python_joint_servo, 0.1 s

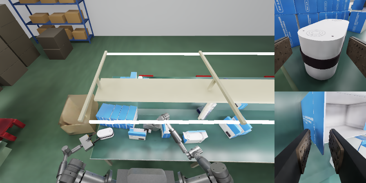R joints 137 -101 -96 -70 40 93 -140, 470 -37 134, 3 41 -91, 7 91 41, 25. L joints 93 93 -113 -64 -113 67 111, 418 496 81, 66 -73 -17, -74 -67 0, 78. Camera -63 32 1364, 66 2 -75, 2 -100 -1
right.servo_j([2.400, -1.760, -1.671, -1.229, 0.692, 1.615, -2.442])
right.gripper.move(0.025)
left.servo_j([1.625, 1.617, -1.975, -1.125, -1.978, 1.171, 1.930])
left.gripper.move(0.078)

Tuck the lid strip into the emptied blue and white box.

right.servo_j([2.334, -1.770, -1.620, -1.253, 0.772, 1.530, -2.512])
right.gripper.move(0.024)
left.servo_j([1.673, 1.588, -1.941, -1.253, -1.955, 1.133, 1.820])
